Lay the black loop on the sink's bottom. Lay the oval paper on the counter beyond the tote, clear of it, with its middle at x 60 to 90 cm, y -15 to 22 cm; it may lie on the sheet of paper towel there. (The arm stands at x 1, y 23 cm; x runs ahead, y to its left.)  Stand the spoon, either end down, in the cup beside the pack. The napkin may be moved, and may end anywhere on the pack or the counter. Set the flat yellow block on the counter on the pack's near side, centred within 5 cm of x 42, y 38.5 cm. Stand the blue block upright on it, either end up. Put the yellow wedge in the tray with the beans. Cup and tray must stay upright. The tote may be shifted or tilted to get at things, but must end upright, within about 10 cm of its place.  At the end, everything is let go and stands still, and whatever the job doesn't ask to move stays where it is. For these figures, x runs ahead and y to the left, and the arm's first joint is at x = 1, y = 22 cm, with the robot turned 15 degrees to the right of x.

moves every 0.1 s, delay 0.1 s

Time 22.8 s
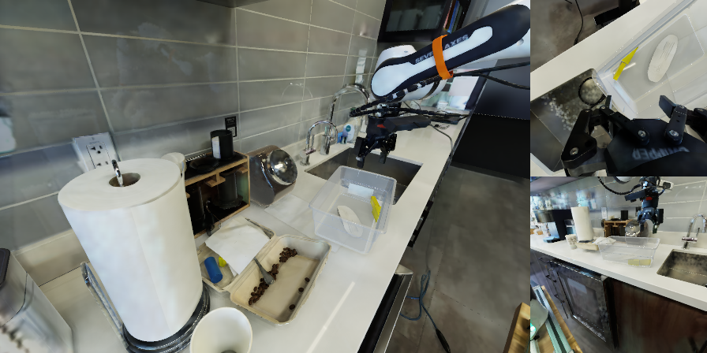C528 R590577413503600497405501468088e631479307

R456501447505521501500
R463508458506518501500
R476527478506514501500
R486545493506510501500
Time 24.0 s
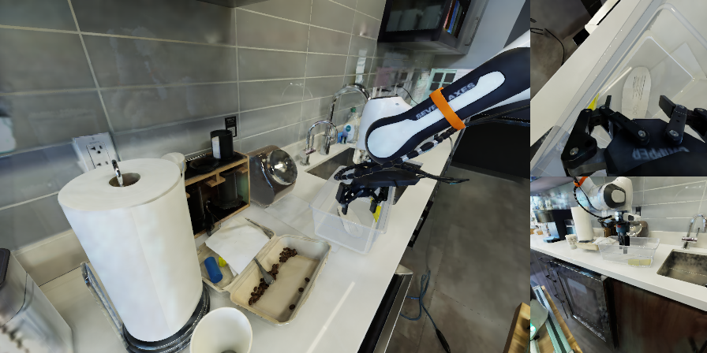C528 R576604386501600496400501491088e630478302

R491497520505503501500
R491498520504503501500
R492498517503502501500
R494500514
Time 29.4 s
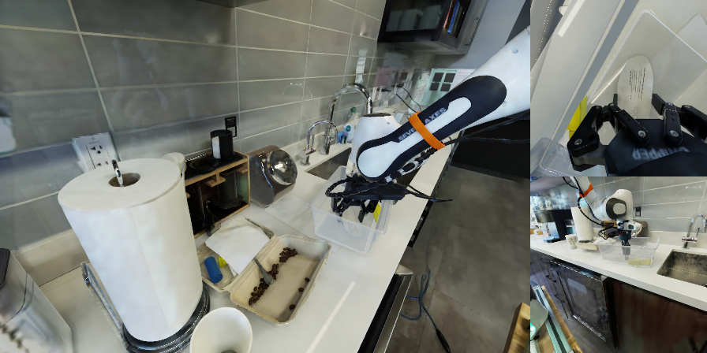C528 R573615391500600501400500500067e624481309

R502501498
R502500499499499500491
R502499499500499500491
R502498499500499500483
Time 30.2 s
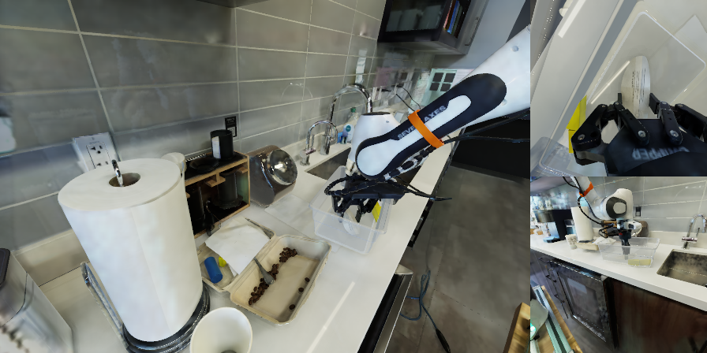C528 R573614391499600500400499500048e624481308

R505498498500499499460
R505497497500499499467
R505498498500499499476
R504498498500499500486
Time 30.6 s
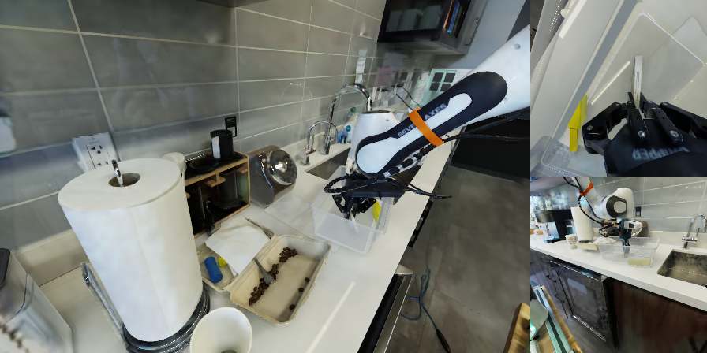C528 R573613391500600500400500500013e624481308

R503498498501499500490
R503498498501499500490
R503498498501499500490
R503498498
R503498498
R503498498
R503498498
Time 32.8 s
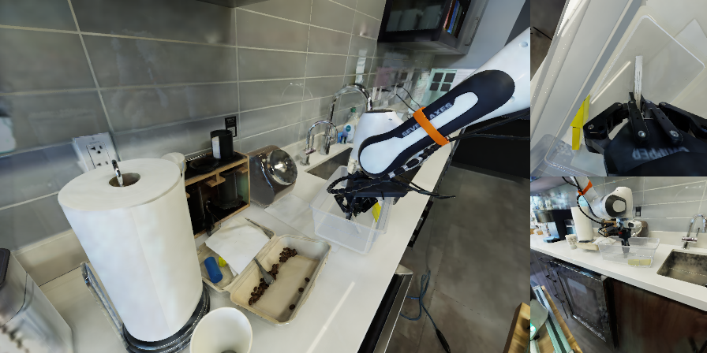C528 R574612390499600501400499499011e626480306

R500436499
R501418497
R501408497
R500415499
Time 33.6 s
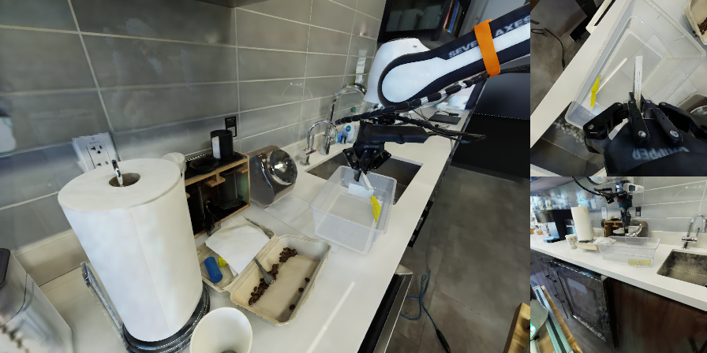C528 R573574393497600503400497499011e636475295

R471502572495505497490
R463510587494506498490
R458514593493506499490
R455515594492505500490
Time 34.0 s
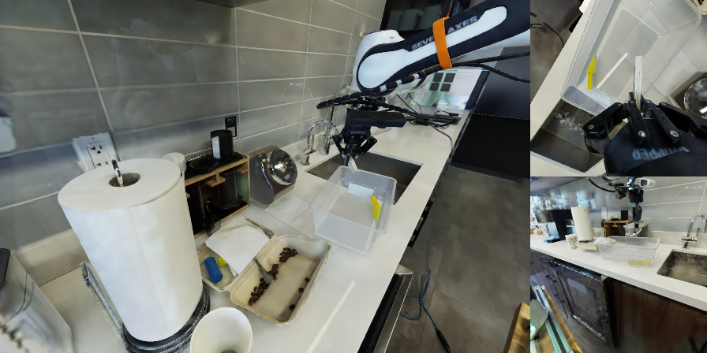C528 R568571411499600504400499504011e627480307

R456514590493504500490
R462511567494502501490
R463511558496500502490
R466513547496500503490
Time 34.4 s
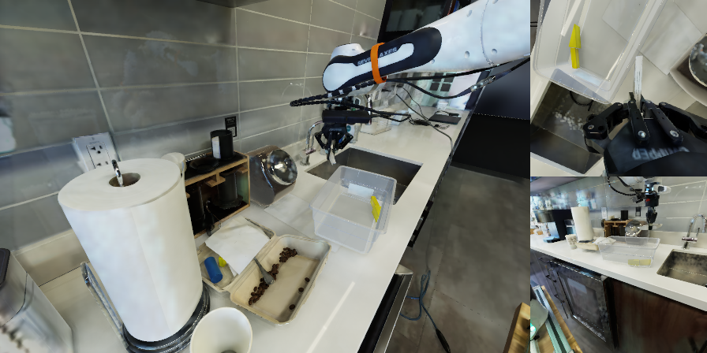C528 R561576434502600500401502511011e614496327

R472535531495499503490
R478557520495499503490
R483575509495499503490
R484580504496499503490
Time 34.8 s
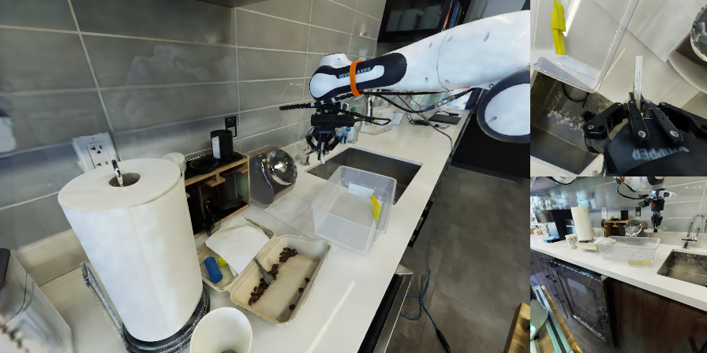C528 R557584444503600500401503512011e609509337

R485568501497499504490
R487555498497499504490
R488539495497499505490
R489530494497499505490
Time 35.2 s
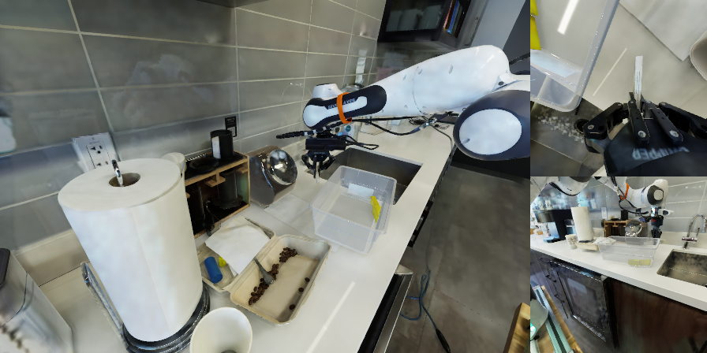C528 R556604446504600499401504511011e606517340

R489525494497499505490
R489524493497499505490
R489519493497499505490
R489515493497499505490
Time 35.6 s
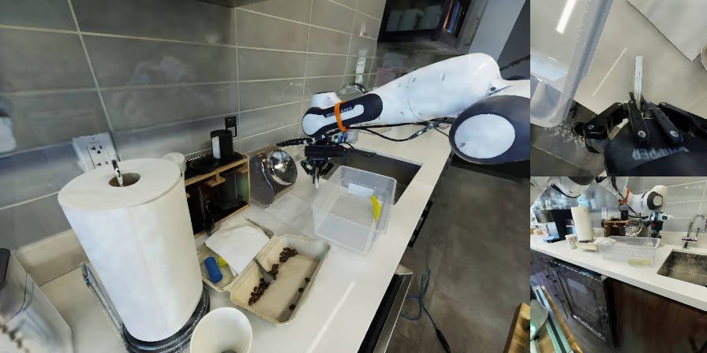C528 R556610446504600500401504512011e606518341

R489511493497499505540
R489509493496499505540
R489508493496499505540
R489508493496499505540
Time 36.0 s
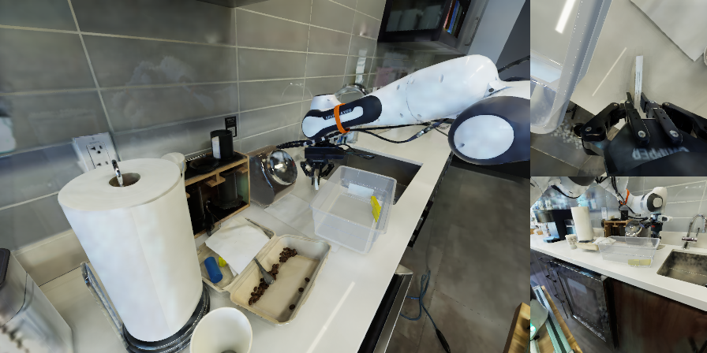C528 R555611446503600499401503512025e605519341

R492507495497498504540
R496505497498499502532
R498503499499499501523
R499501500500500500514
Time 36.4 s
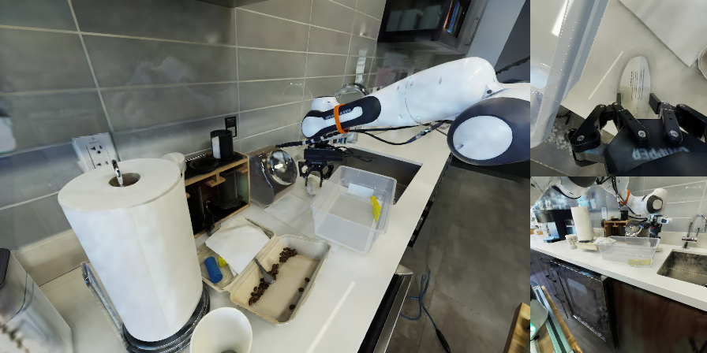C528 R553613444500600497401500511060e606519341

R499499501500500500505
hold
hold
hold
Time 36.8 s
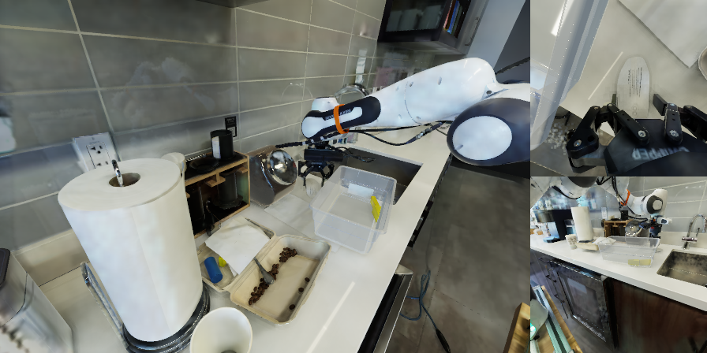C528 R553613444499600496401500510070e606519342

hold
hold
hold
hold
hold
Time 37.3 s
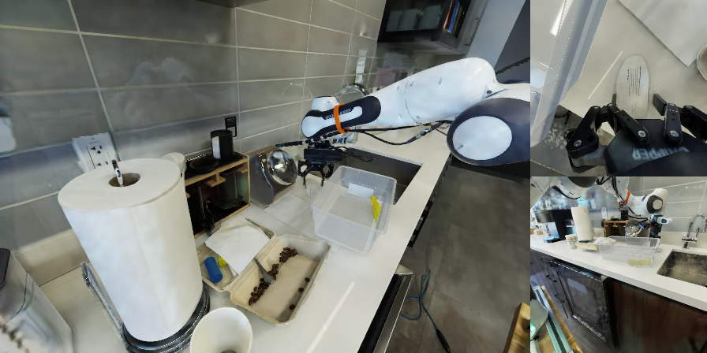C528 R553613444499600497401500510070e606519342

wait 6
R501489499
R501478499
R501452499
R501430499
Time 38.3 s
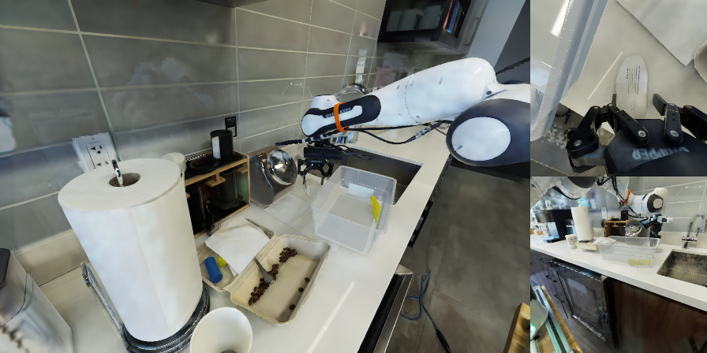C528 R553610445499600496401500510070e606519342

R503414497
R506408496
R515424488500501495460
R524442481500502492460
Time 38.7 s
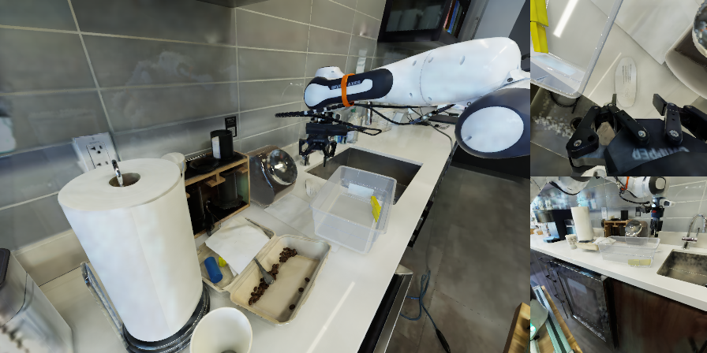C528 R552587444498600496400498509069e608515340

R542468465500503485461
R556485452500505479471
R569496435499505474480
R577499422499505472490
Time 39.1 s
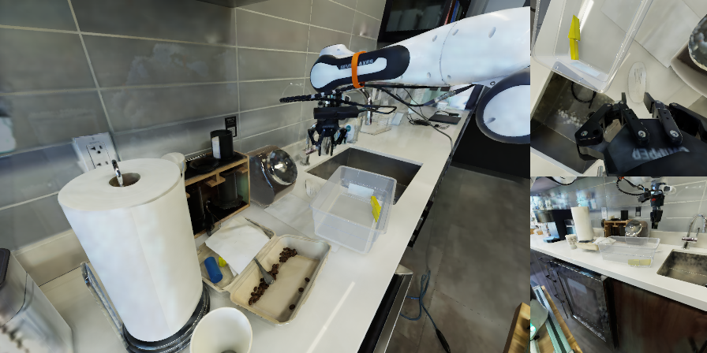C528 R562576438510599495401511511034e609507335

R577504421499505475500
R574509424499504478500
R565528439500503485500
R557546453501501491500
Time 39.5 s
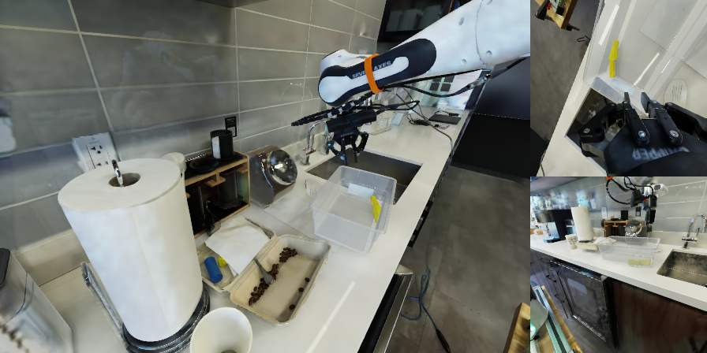C528 R581577422534594492408535515028e612494323

R548559468502500495500
R542565476503499498500
R532553483503499499500
R524539486504499500500
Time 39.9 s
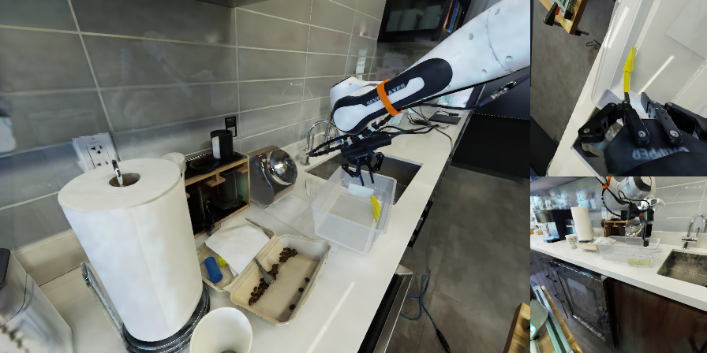C528 R594593414540591489410541515028e615490320

R515520491504499500500
R509508494505499500500
R505501496505499500500
R504499497504499500500
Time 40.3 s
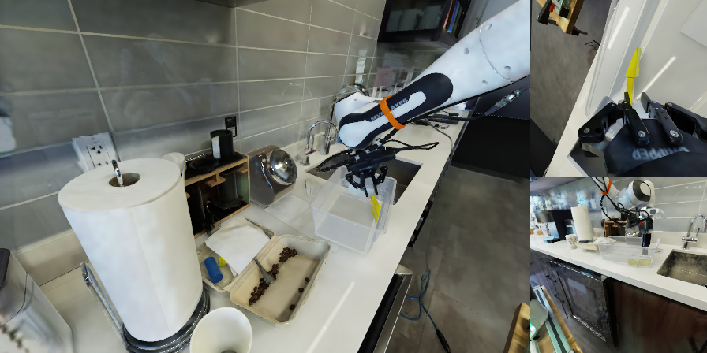C528 R598601412540591489410541515028e616490320

R504498496504499500500
R505498496504499500500
R505499494503499499500
R504501492
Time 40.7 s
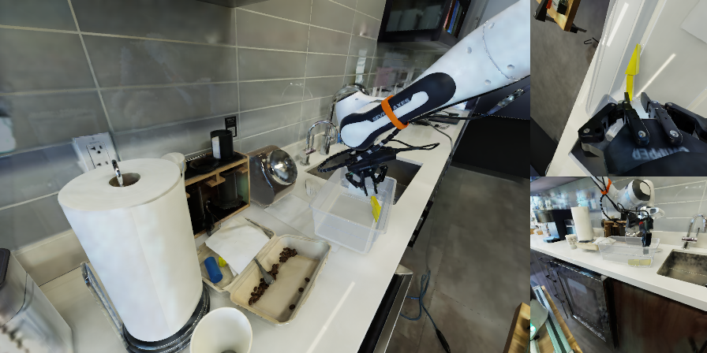C528 R599600413539592492410540516028e616489319

R502502493
R500503495
R500502499
hold
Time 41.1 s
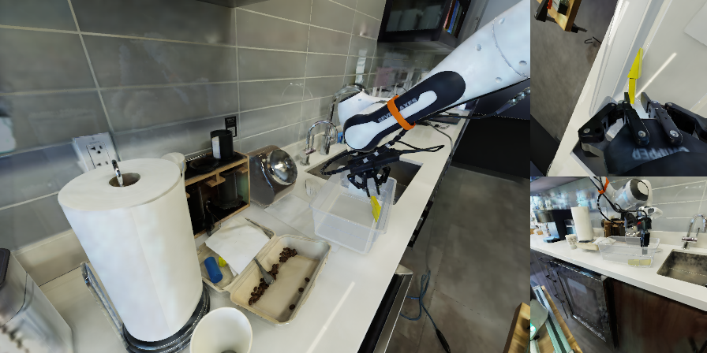C528 R599601411540591493410541516028e618487317

R500501502
R500500503
R500500503
R500500503
R500500503
R500500502
R500501502
R499501502
R499501502
R499501502
R499501502
R499501502
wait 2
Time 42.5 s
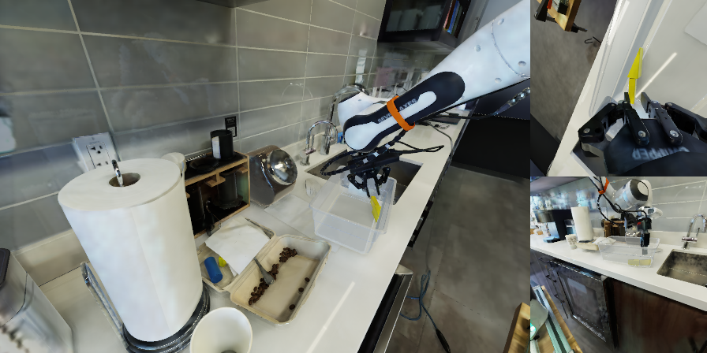C528 R599601411540591493410541516028e617488317

hold
hold
hold
hold
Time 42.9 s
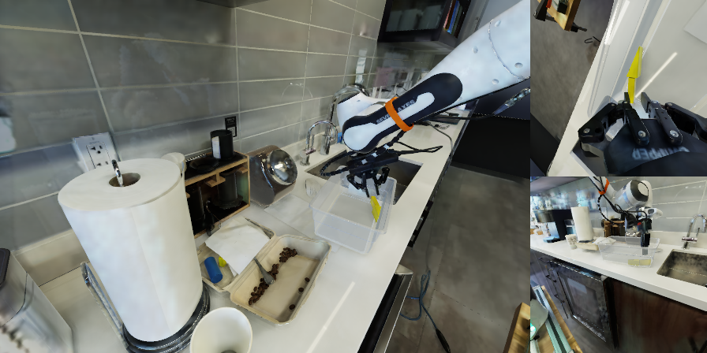C528 R599601412540591493410541516028e617488318

hold
R503505499500503501500
R506510499500506501500
R508517498500507501500
R509524497500508501500
R506524496500506502500
R504523496500504503500
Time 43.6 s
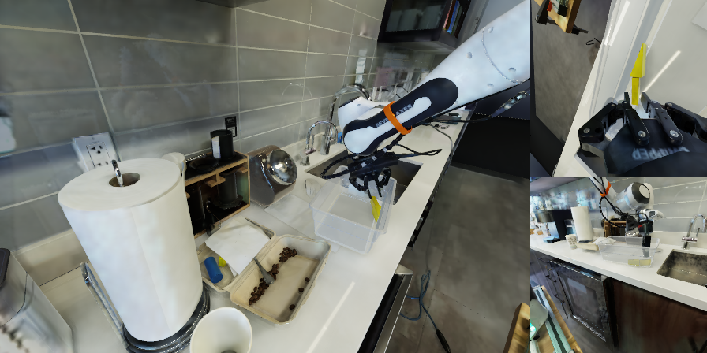C528 R602604412542590492412543520028e616489319

R502519496500503504500
R502516495500503504500
R500512495500503504500
R499509495500503504500
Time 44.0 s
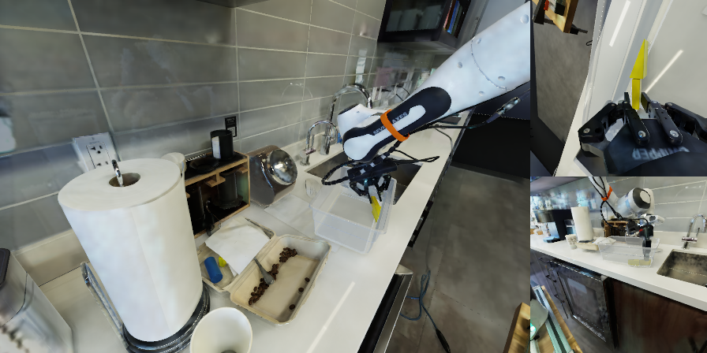C528 R604608412543590491413544521028e615491321

R498507495500503505500
R498506495500503505500
R498506495500502505500
R498506495500502504500
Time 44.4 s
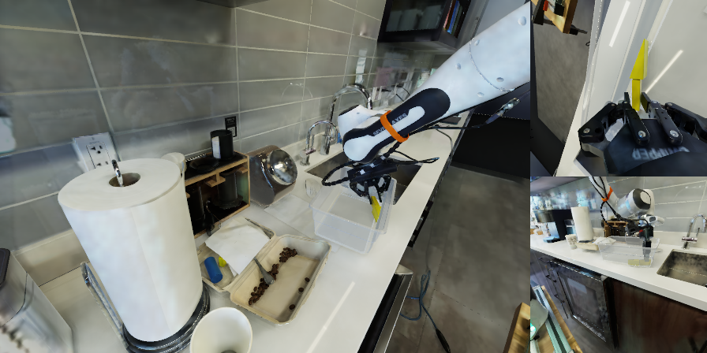C528 R604609412542590491413543521028e615491321

R499504495500502504500
R499502495
R498499496500500502472
R498497496500500501472
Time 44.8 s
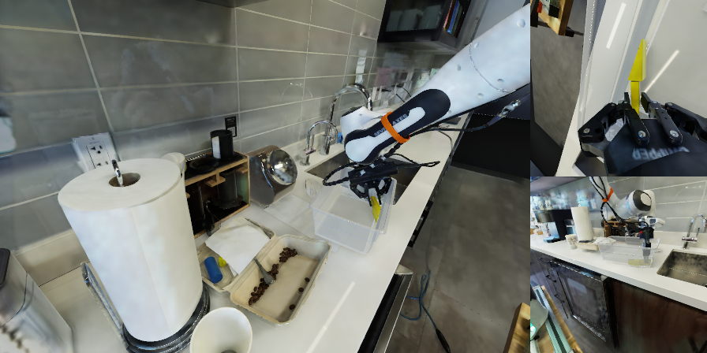C528 R604611412540591490412541523027e615491321

R498497497500499501475
R499497498500500500485
R500498499500500500487
R501499500500500500487
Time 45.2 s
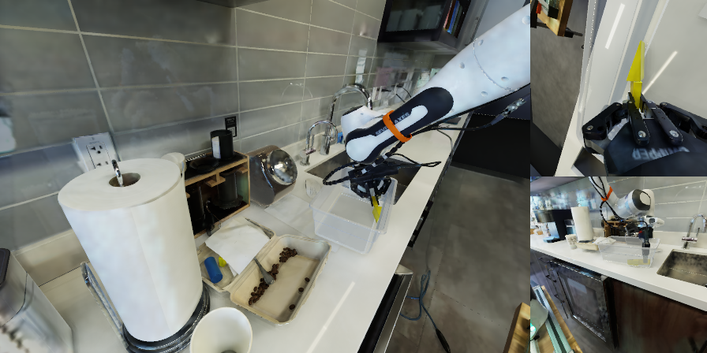C528 R603611411539592490411540523014e616490321

R501500500500500499487
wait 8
R497491502
R493481503
R483458506
R475436508
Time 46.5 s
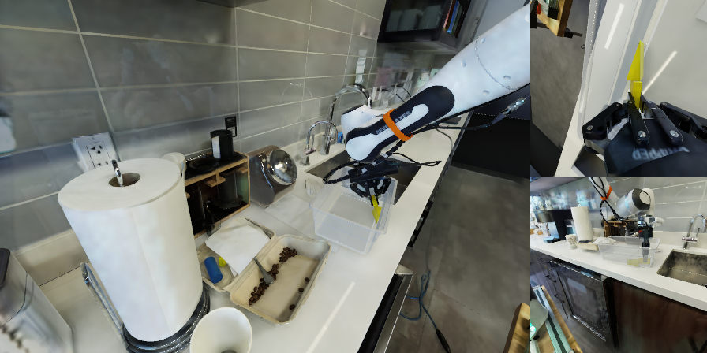C528 R602609411538592490411540523014e616490320

R468419510
R464412510
R466421505499499501490
R468434500498498502490
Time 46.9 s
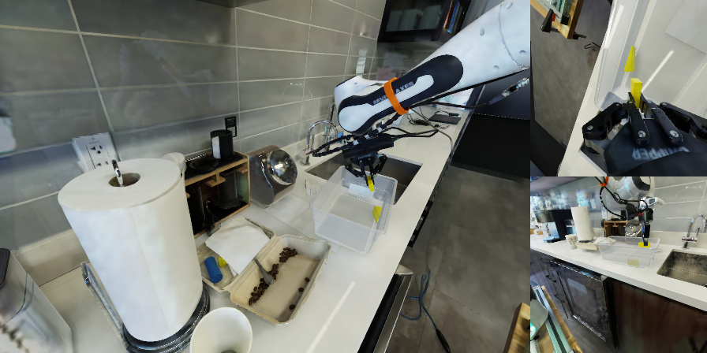C528 R594587413538592491411539524014e617487317

R468457482497495506490
R467475465496492510490
R462490441494488517490
R460498421494484523490
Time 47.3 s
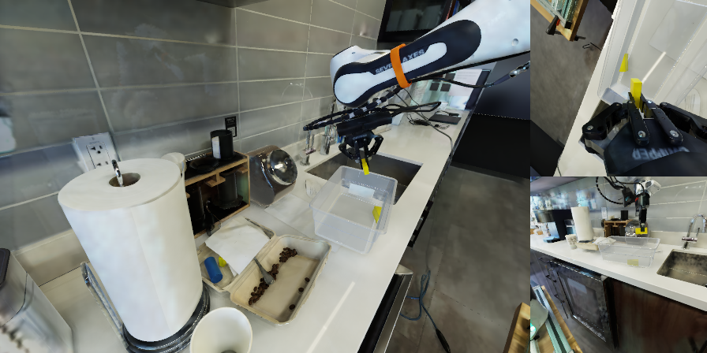C528 R584574410534594493409535520014e620484313

R459502410494481527490
R460503403495480530490
R461503400495480531490
R462503400496479532490
